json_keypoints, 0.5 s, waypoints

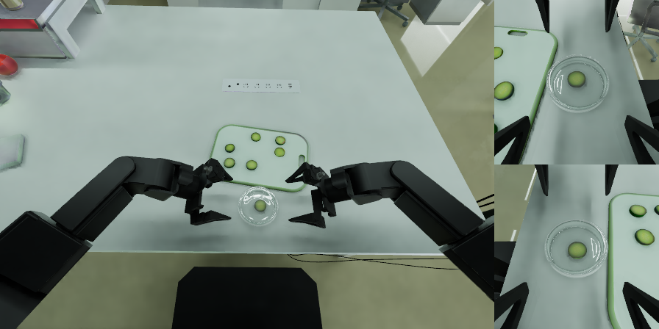R 412 -97 63, 0 79 -62, 100 0 -1, 99. L 414 64 65, 0 -79 -61, -100 0 0, 99. Base. Camera 218 22 577, 49 -1 -87, 1 -100 2
{"right": {"points": [412.4, -191.5, 136.6, 352.5, -97.0, 62.9, 471.8, -97.2, 62.2]}, "left": {"points": [414.4, 158.9, 138.5, 354.3, 64.5, 64.8, 473.5, 64.0, 64.7]}, "base": [0.0, 0.0, 0.000]}

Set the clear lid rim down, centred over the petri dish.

{"right": {"points": [412.8, -193.1, 138.6, 352.8, -98.6, 64.5, 472.8, -98.8, 64.2]}, "left": {"points": [414.9, 161.8, 140.1, 354.8, 67.5, 66.0, 474.8, 67.3, 66.1]}}
